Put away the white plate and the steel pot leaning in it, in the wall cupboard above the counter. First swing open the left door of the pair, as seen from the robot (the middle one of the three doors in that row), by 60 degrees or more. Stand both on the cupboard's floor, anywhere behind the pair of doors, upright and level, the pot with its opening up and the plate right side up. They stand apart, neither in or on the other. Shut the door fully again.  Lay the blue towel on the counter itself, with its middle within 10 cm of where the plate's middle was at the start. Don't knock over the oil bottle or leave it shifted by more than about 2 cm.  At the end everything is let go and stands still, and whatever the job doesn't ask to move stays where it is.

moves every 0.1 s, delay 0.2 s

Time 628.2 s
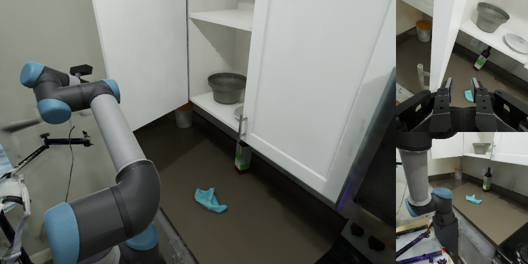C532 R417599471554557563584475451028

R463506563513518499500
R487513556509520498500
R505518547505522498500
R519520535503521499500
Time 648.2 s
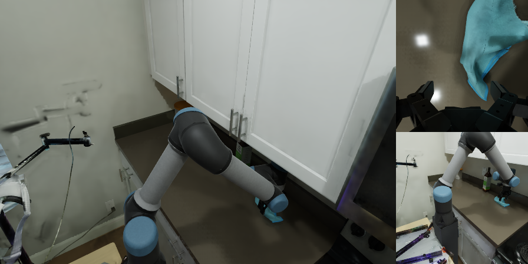C532 R586740458500600500590500544085

R489496493
R495497497
R498497499
R499497499
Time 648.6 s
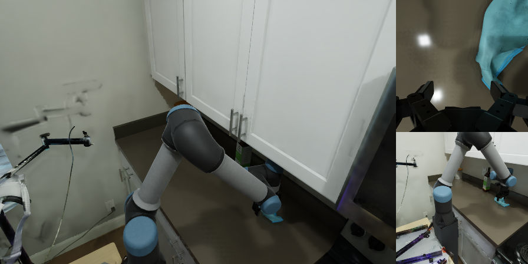C532 R580739455500600500590501544085

R500498500
hold
hold
hold
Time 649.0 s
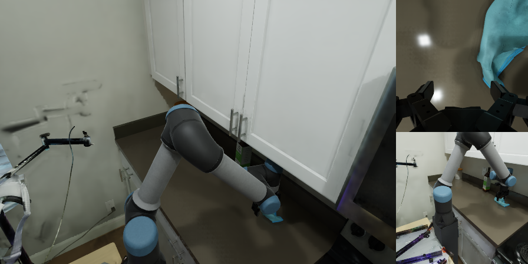C532 R579738455500600500590500544085

hold
hold
hold
hold
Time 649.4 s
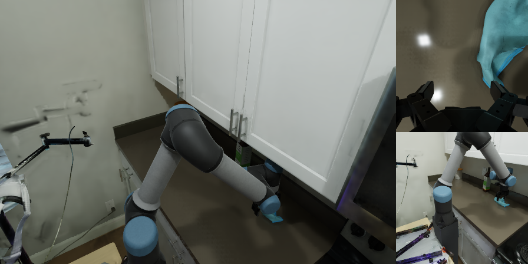C532 R579738455500600500590500544085

hold
hold
hold
hold
